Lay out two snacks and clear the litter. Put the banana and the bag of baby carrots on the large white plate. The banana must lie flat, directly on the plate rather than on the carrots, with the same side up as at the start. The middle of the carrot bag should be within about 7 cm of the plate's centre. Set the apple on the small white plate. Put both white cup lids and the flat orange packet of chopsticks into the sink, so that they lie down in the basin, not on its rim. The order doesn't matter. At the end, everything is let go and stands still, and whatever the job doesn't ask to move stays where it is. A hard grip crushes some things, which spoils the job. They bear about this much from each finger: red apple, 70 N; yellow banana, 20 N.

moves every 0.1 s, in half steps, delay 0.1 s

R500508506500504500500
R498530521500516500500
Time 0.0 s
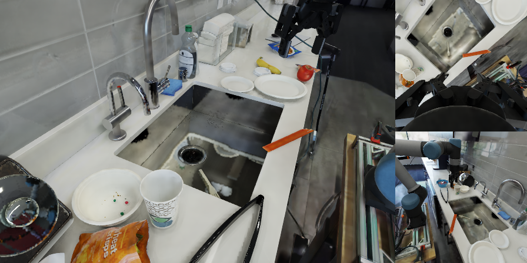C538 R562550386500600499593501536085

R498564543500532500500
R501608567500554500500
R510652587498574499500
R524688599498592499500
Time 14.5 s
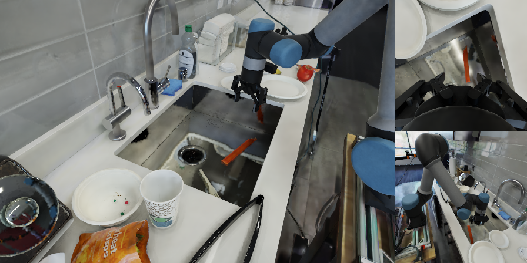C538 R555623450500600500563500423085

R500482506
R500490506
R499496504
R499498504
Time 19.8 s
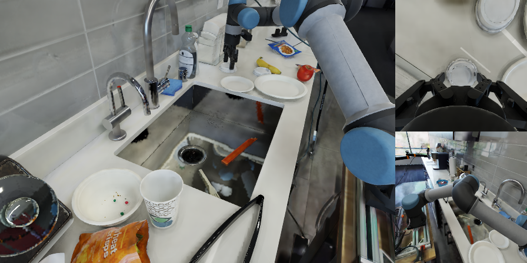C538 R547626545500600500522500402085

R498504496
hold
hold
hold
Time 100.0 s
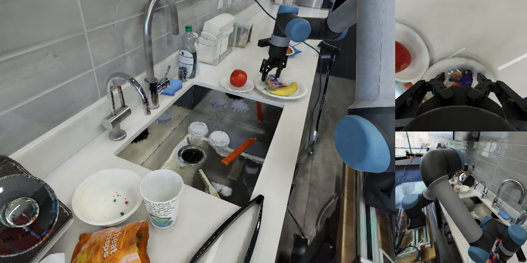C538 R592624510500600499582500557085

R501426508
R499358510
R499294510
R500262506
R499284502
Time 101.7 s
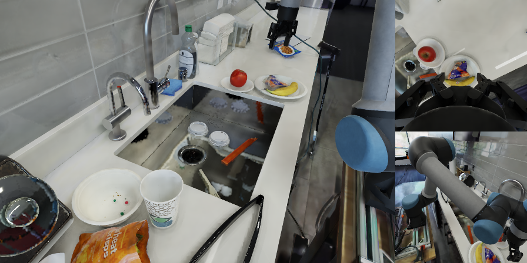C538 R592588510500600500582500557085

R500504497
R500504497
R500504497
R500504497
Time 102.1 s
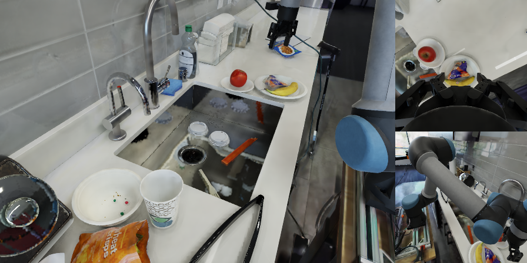C538 R592588510500600500582500557085

R500504497
R500504497
R500504497
R500504497
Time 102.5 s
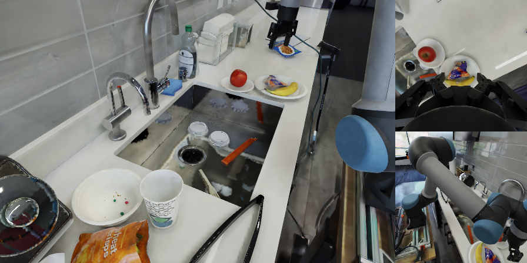C538 R592588510500600500582500557085

R500504497
hold
hold
hold
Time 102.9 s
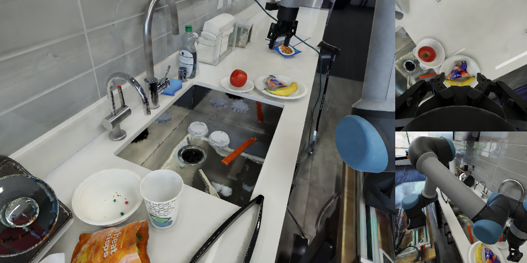C538 R592588510500600500582500557085

done
